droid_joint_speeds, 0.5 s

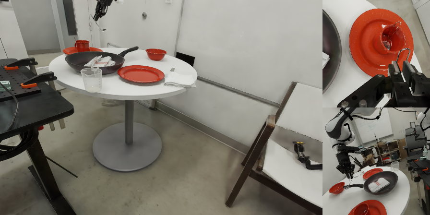R joints 19 40 -8 -83 39 109 15, 635 277 239, -26 50 -83, 39 84 38, 13. Camera 15 -763 336, 69 50 -52, 64 -76 11

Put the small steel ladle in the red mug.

[0.08, 0.13, 0.05, 0.17, 0.08, -0.19, 0.52, 1.00]
